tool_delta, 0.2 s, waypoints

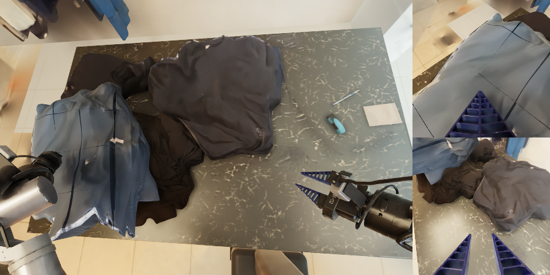R 189 620 59, -73 52 45, 52 0 85, 35. L -575 578 125, -54 68 50, 67 -1 74, 0. Camera 896, -12 95 29, 99 13 0

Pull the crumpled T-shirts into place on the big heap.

R500500500500500500501 L498508501500500500500
